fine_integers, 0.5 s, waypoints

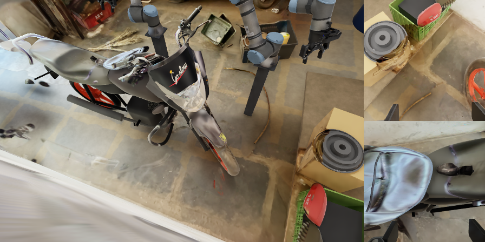R 376 -583 1233, 48 0 -88, -1 -100 -1, 87. L 289 759 1161, 27 26 -93, 73 -68 2, 88. Camera 1258 592 2006, -37 -32 -88, -47 88 -12
37564,-58315,123254,-30385,154,-7824,8736,28893,75863,116102,-27149,-11876,-5347,8760

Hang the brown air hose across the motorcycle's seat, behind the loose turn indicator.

37564,-58315,123255,-30385,154,-7824,8736,15068,87047,110014,-20954,-20412,-3368,8760
